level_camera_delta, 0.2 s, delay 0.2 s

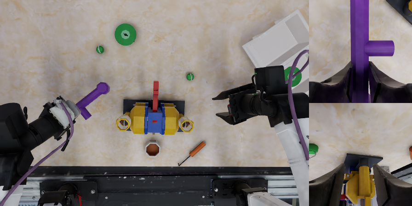R 226 707 -91, -24 97 -8, 25 -2 -97, 49. L -227 673 -104, 53 75 39, 62 -4 -78, 24. Camera 783, 3 99 -11, 100 -3 0

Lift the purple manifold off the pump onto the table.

R510493442503478497499 L477541510506491498476
